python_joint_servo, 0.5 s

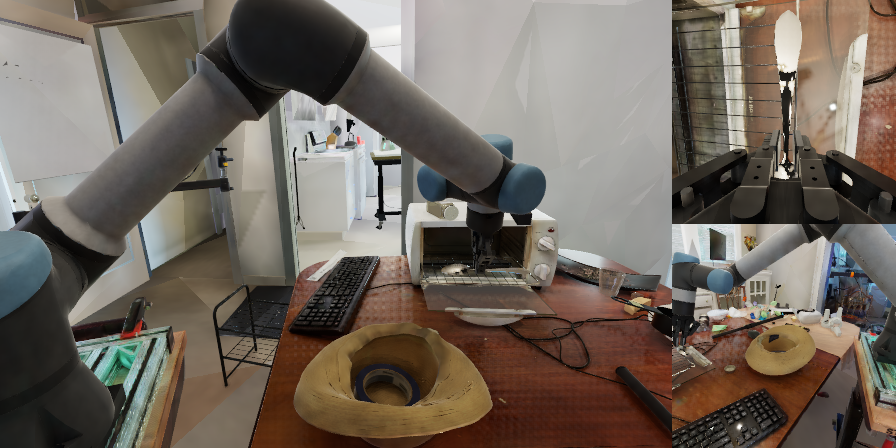R joints -174 -39 72 -131 -79 30, 769 260 124, 12 20 -97, -38 -90 -23, 12. Camera 269 -379 455, 23 93 -28, 97 -25 -5
arm.servo_j([-3.039, -0.683, 1.260, -2.288, -1.384, 0.523])
arm.gripper.move(0.012)

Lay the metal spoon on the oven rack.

arm.servo_j([-2.998, -0.591, 1.160, -2.286, -1.391, 0.563])
arm.gripper.move(0.000)
